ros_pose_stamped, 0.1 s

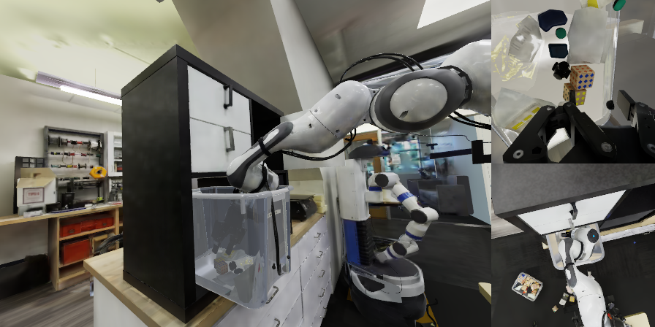R 820 55 122, 28 35 -89, 14 91 40, 59. Camera 382 513 379, 56 -82 7, -82 -57 -6
pose: {position: {x: 0.8197, y: 0.0548, z: 0.1218}, orientation: {x: 0.095, y: 0.968, z: 0.195, w: 0.126}}
gripper: {position: 0.0587}

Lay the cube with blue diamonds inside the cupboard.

pose: {position: {x: 0.8275, y: 0.0492, z: 0.1114}, orientation: {x: 0.115, y: 0.963, z: 0.208, w: 0.126}}
gripper: {position: 0.0577}
